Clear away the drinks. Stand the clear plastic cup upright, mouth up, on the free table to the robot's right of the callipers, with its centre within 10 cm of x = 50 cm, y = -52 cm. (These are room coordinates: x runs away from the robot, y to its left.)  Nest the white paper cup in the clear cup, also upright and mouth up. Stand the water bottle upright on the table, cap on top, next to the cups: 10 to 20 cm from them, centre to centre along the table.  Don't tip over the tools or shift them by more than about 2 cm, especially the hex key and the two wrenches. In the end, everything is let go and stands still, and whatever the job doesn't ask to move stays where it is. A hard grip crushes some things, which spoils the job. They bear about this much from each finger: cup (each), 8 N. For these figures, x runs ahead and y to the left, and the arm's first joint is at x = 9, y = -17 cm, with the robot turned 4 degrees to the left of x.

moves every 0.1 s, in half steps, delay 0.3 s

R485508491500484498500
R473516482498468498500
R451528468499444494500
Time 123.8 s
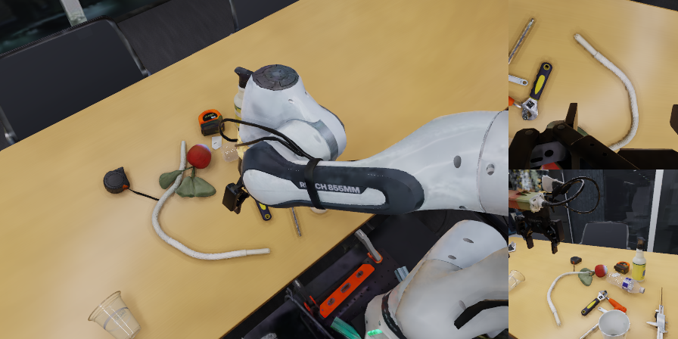C558 R494691348489599492432486428089e592586285

R435538459500426492500
R421546454500412490500
R415550453500406488500
R413552454500404488500
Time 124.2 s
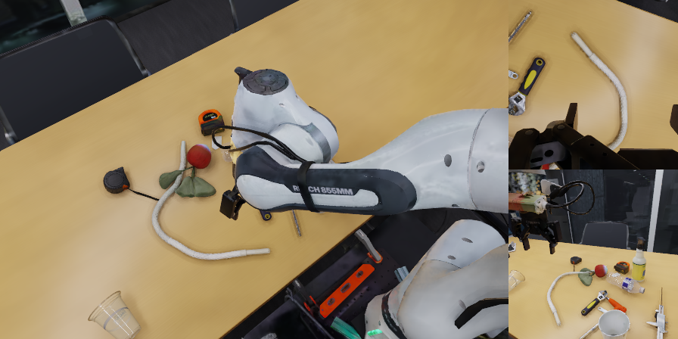C558 R491693345491599490444487418089e590586288

R411552454502402488500
R413552454502402488500
R413550454504402489500
R413550454504402491500
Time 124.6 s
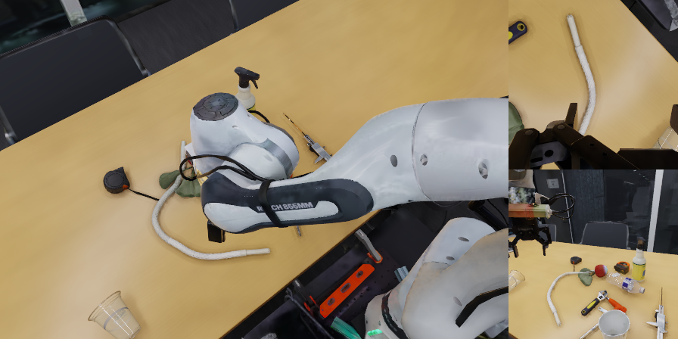C558 R478700336502599490492490401089e577585296

R413548454504402491500
R411548454505402493500
R411548454507402493500
R409550454507402495500
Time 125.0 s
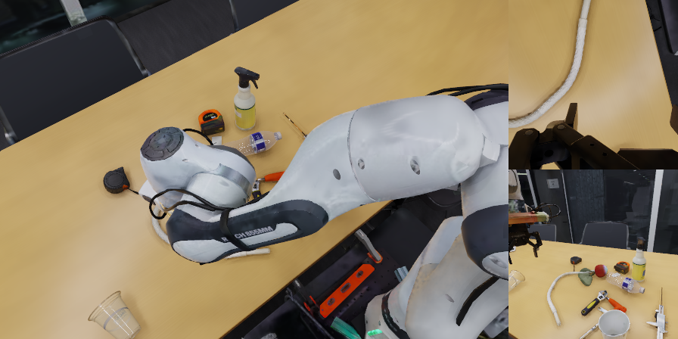C558 R468707329510599495533492406089e565587302

R407550453507402495500
R407552453509402498500
R405552453508402500500
R405552453508402502500
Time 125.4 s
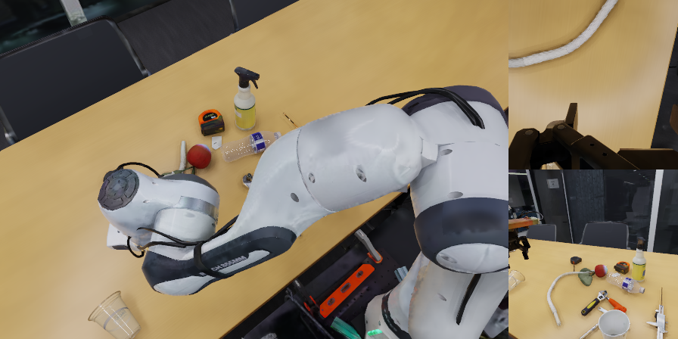C558 R456714322513599505574494433089e553591305

R405550453508402502500
R405550453507402504500
R406550451506402503500
R406550449505402505500
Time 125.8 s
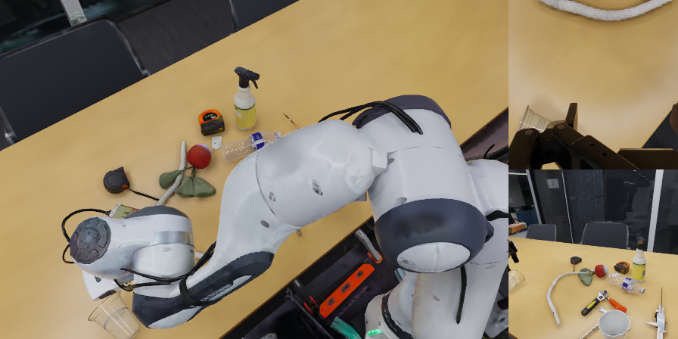C558 R442722313508598517598496482089e541597307

R406550449505402505500
R408552449505404507500
R412552448505406507500
R423550456503420507500
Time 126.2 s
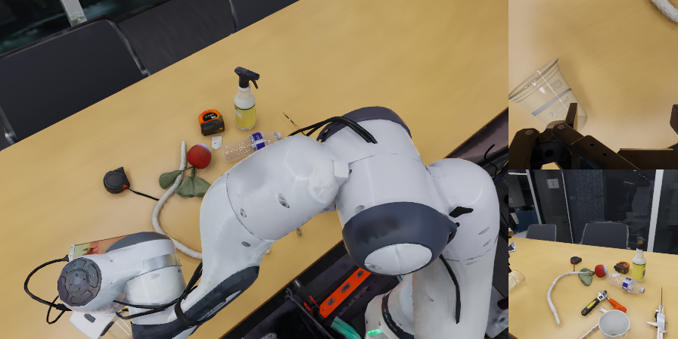C558 R431728307497598521597497525089e534602308

R436550463501434504500
R456548477499456504500
R470546486500474502500
R481532492500486502500
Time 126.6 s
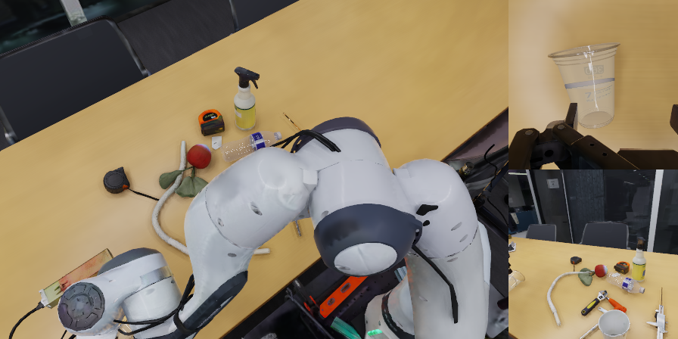C558 R420735300485597520577499564089e527608309

R487518495500492502500
R488506498500494502500
R492500498502494502500
R494500499
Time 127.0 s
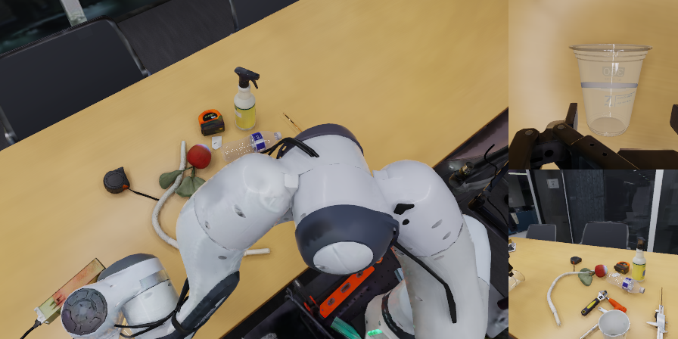C558 R416742297482597517568499573089e523613311

R494500499
hold
hold
hold
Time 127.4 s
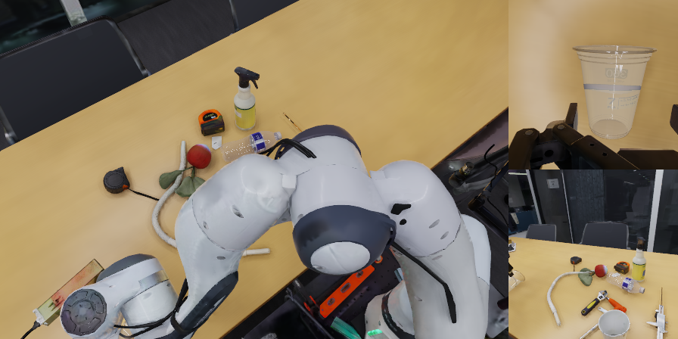C558 R415741297482597517567499574089e522613311

hold
hold
hold
hold
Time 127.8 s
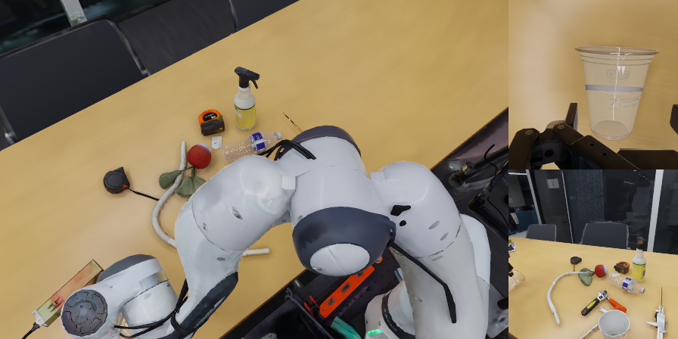C558 R415741297481597517566499575089e522613310

R498528498
R494554497500502500500
R490576500
R483588505
R480584506498506502500
R478576508498506502500
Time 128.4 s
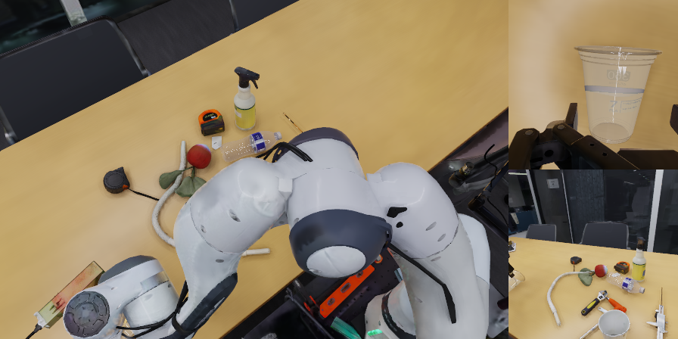C558 R415745297481597518565499576089e520615310

R483550505498506502487
R485526501500506502487
R490508498500506502490
R494498499500506502500
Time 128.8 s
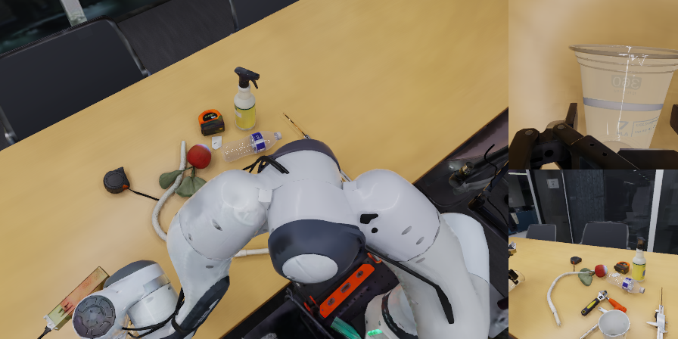C558 R414757299481597517565499576088e515622311

R496496497500506502500
R500498500500506502500
hold
hold
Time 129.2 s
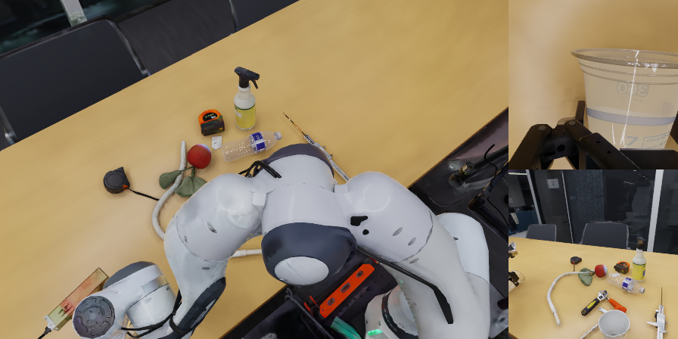C558 R412759299481597517565500576076e514625311

hold
hold
R495496507
R485494515
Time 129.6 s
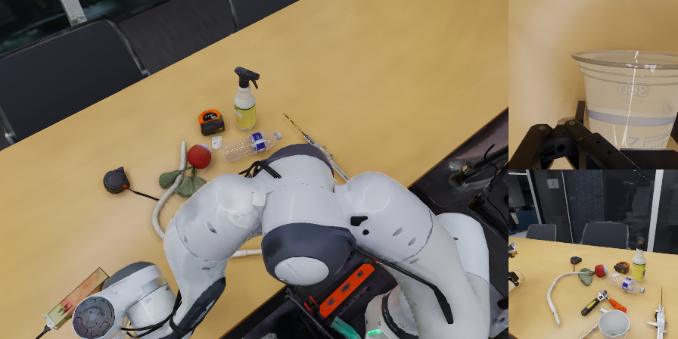C558 R412759299481597517567500574076e514625311

R475492524
R470492529
R470494531
R471498531
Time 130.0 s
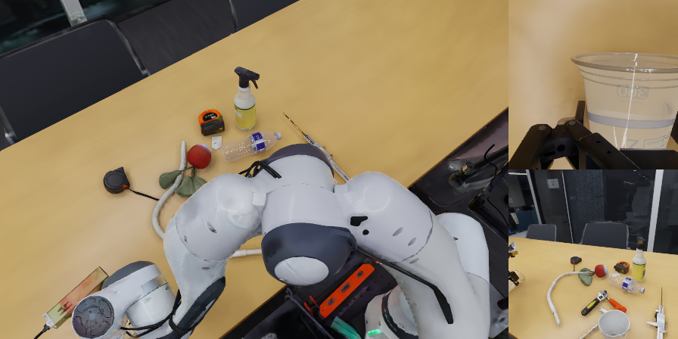C558 R410758300480596518567501574076e513625311

R483502523499498494500
R491504515497498493500
R496488509497498493500
R496472507497498493500
